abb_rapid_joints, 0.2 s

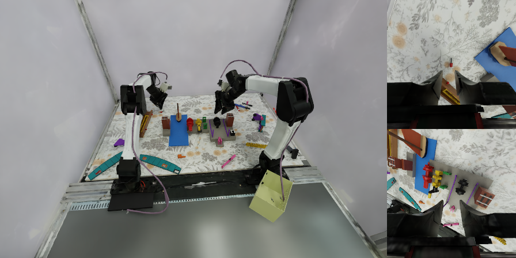R joints 18 92 73 -38 -15 10, 344 -132 151, 42 43 -80, 30 -90 -32, 44. L joints -5 144 134 -56 17 40, 553 227 58, 34 -32 -88, -75 -66 -5, 35. Camera -381 67 707, 73 -6 -69, -8 -100 0
T_ROB_R: MoveAbsJ [18.1,92.3,73.2,-38.1,-15.4,9.9], vmax, fine, tool0;
T_ROB_R: g_MoveTo 43.7;
T_ROB_L: MoveAbsJ [-5.4,144.4,133.6,-56.4,17.3,40.2], vmax, fine, tool0;
T_ROB_L: g_MoveTo 35.4;

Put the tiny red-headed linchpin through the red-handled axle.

T_ROB_R: g_MoveTo 43.5;
T_ROB_L: MoveAbsJ [-5.2,146.4,134.7,-56.8,20.9,41.7], vmax, fine, tool0;
T_ROB_L: g_MoveTo 36.3;
